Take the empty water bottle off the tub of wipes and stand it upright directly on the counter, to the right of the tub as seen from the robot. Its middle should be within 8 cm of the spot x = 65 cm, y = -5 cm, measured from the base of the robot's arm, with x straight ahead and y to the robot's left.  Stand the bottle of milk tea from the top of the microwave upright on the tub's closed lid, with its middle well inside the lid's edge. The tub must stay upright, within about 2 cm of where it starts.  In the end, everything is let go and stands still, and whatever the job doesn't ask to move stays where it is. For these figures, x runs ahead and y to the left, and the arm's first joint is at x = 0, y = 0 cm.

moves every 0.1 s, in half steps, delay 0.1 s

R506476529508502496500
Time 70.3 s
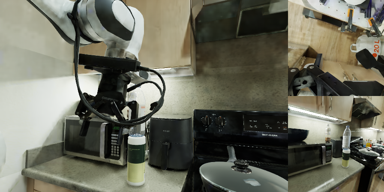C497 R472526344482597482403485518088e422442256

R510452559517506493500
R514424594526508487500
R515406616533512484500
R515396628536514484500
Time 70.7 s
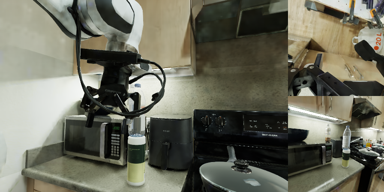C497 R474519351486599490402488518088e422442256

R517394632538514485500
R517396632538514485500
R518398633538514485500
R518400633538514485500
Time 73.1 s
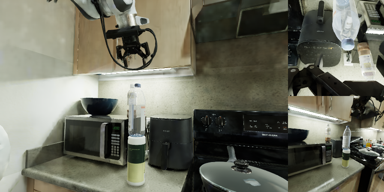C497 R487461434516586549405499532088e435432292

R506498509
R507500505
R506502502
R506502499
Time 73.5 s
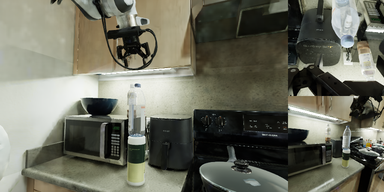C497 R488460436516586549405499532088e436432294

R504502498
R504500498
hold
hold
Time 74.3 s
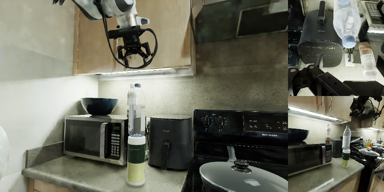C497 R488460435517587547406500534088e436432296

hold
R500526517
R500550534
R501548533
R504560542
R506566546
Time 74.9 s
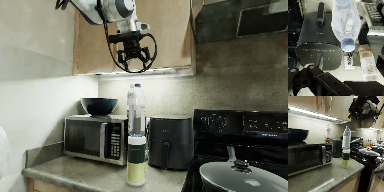C497 R488466439516588545406500534088e437432298

R505554538507500497500
R506554533507500497500
R506550529507500497500
R503536520
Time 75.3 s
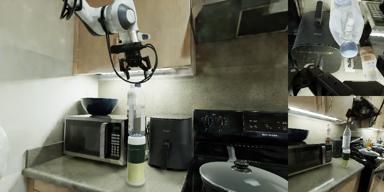C497 R489474444516588545406500534088e439433303

R501530516
R501524513
R501516508504500498460
R499512504504500498460
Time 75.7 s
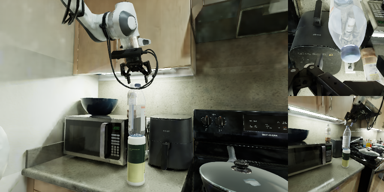C497 R490478447516588545406500534087e440433304

R499508504506500499460
R498504503506500499460
R499504502506500499460
R499504502506500499460
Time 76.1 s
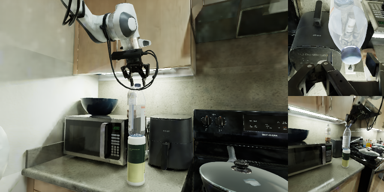C497 R490479447516588545406500534054e440433305

R497504500504500498460
R497504498503500500460
R496502495503500500467
R495502494500500500467
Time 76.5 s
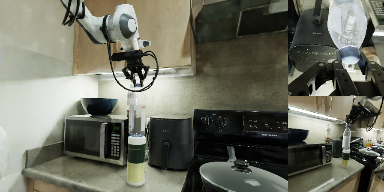C497 R490479448517587547406500534033e440433305

R495502494500500500467
R496502495
hold
hold
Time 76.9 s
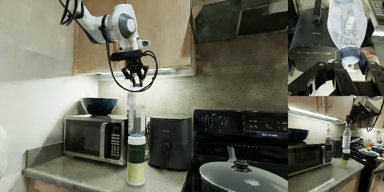C497 R490479447517586547406500533033e439433304

hold
R500492500
R500482500
R500462500
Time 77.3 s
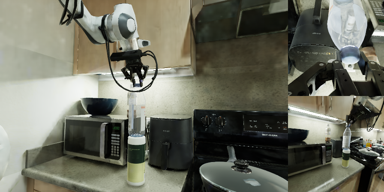C497 R490479447517586548406500534033e439433304

R502442501
R503446500
R503456500
R503472502
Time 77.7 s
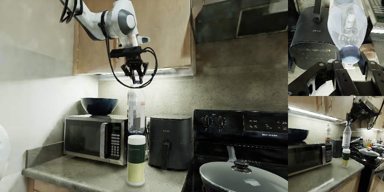C497 R489475447517586548406500534033e439433303

R503482502
R503484502
R504486505
R504490508
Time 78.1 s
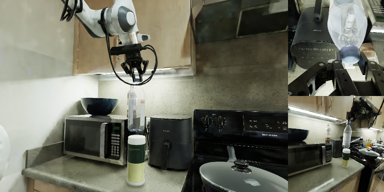C497 R489472446517586548406500534033e439433303

R503498510
R504502508
R502504504
hold
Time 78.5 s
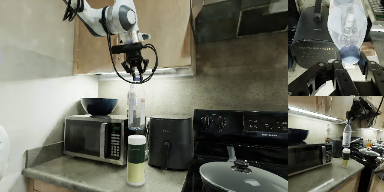C497 R490472447517587547406500534033e440433304

hold
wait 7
R525498486500502500490
R550500474500504500490
R575500463500506500490
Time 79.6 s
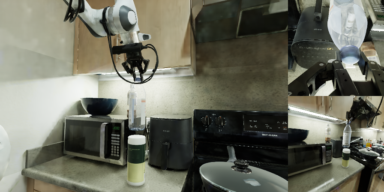C497 R491472447517587547406500534033e440433305

R587502457500508500490
R574502462502506501490
R569508461500506503490
R568512463502506504490
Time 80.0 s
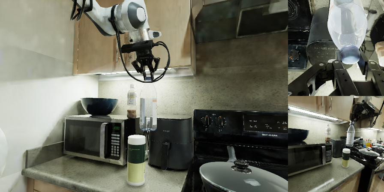C497 R504471442521586546408502538033e441433304

R571514462502506504490
R564540465501506506490
R554562472504506505490
R544578480504506505490
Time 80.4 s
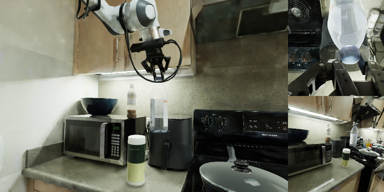C497 R516473435523587544409503542033e443433303

R527592492507506505490
R514600500507508505490
R505604503508508503490
R501576506508508503490
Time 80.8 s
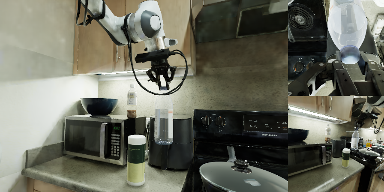C497 R521486433523588542411502545033e443433303

R499576504508508503490
R499578504506510502490
R499590504507512500490
R499572504507510500490
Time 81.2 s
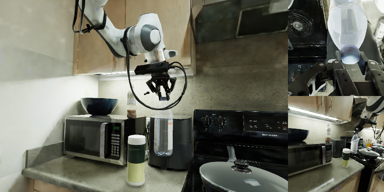C497 R521497433524588542412501547033e444433304

R500576503506508499490
R500580503506506499490
R503584502506506499490
R502594504506506499490
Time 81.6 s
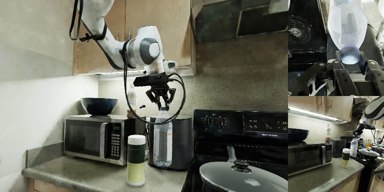C497 R520509433524588542413501549033e445434306

R502592504506506499490
R502576504506506499490
R502566504506504499490
R502554504506504499490
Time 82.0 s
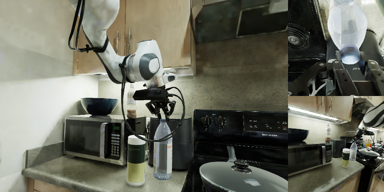C497 R520521433525588542413501550033e446435309

R500548503506504499490
R500536503504504501490
R500532503504504501490
R502528504506504499490
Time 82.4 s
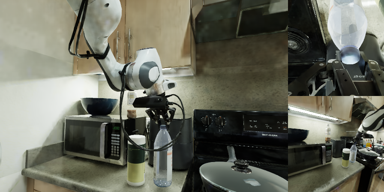C497 R520528433525588541413501550033e447435311

R502526504506504499490
R500526503506504499490
R500522503506504499490
R500522503506504499490
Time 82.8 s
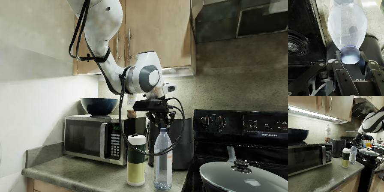C497 R521531433525588541413501550033e448436313

R500522503506504499490
R500518503504504501529
R500514503504504501529
R500514503504504501529
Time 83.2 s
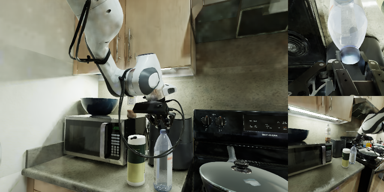C497 R521533433525587542413501550036e448436313

R500512503504504501522
R500510503504504501514
R500508503504504501506
R502508501
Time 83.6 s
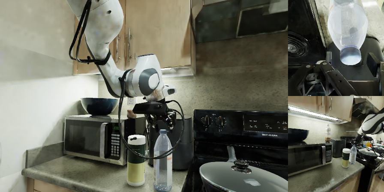C497 R521533433525587542413501550062e449436314

R500506500
hold
hold
hold
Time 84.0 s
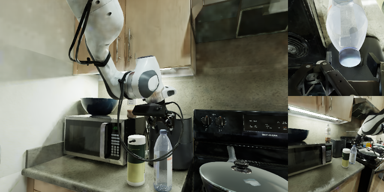C497 R521534433525587543414500551062e449436314

hold
hold
hold
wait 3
R496468495500500500513
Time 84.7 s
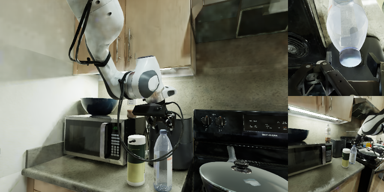C497 R521534433525587543414500551062e449436314

R493438493500500500513
R482400504507496497524
R470374515511494495516
R455372542516488494513
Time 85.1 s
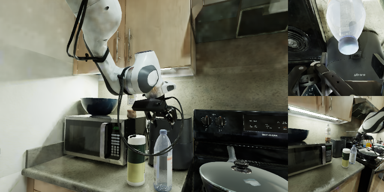C497 R520526435527585546414500551078e447435311

R443382563519486494507
R439394579522482493500
R441402593524482490500
R447404599525482489500
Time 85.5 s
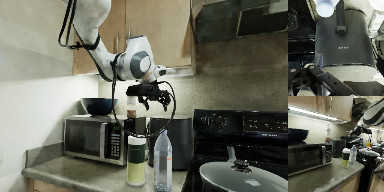C497 R512508443527577557411497546088e443434307

R449404603526482487500
R451404607526480487500
R451406610526480487500
R452408613526482487500
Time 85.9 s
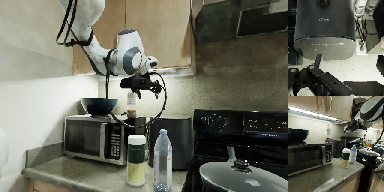C497 R503493457526566570408496538088e442434308

R449408616526482487500
R442414616526482487500
R434416617528482485500
R433432605525482486500
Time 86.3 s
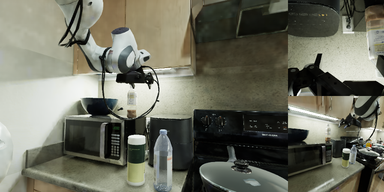C497 R493478471523554581405496530088e443435313

R439448589521486488500
R451460573515488489500
R463470559511490491500
R470476550509492491500
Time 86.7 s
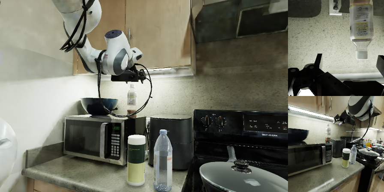C497 R483470482520543588403497523088e443437318

R475480541506494492500
R478484538504496491500
R481488533503496492500
R486492530502498494500
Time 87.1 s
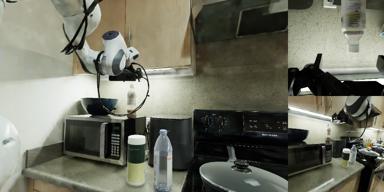C497 R479467486518539590402498521088e443438321

R488492528
R489492526501498496500
R486492527503498495500
R490496525
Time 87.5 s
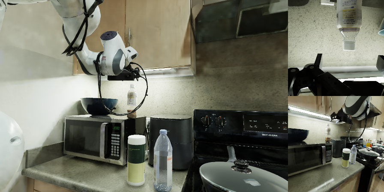C497 R476466487518538591402498520088e443438322

R495498521
R499500519
R501500516
R501500516
